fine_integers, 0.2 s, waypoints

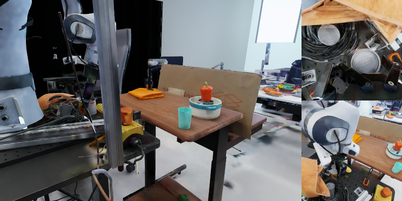R 225 59 37, -28 12 -95, 41 91 -1, 87. Camera 17 -674 268, 56 78 -28, 81 -58 0
22529,5925,3737,-5958,-27738,-829,8720

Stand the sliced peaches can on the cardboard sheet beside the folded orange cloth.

22529,5905,3709,-5958,-27732,-825,6575
